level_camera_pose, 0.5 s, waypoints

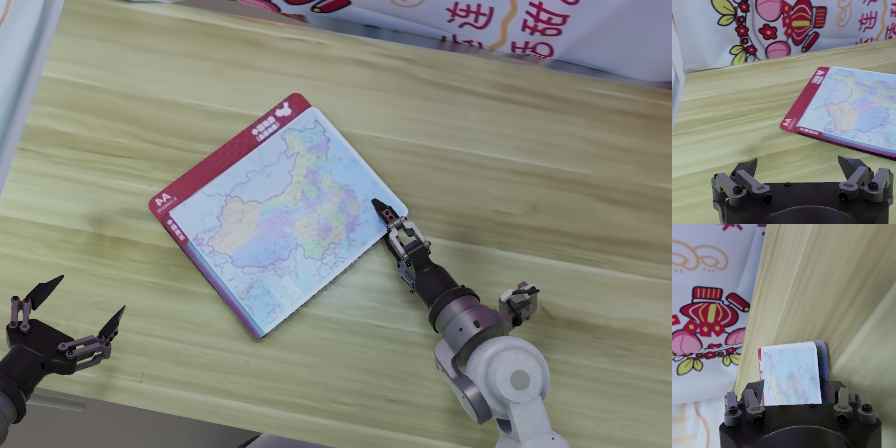R 62 1071 305, -46 44 77, 22 90 -38, 66. L -309 1012 190, 35 57 74, 90 1 -43, 90. Camera 1110, 0 96 27, 100 0 0
R516768326454544577522590462066 L423753298535557574590501457090

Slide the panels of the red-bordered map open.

R506769341451544576523590463067
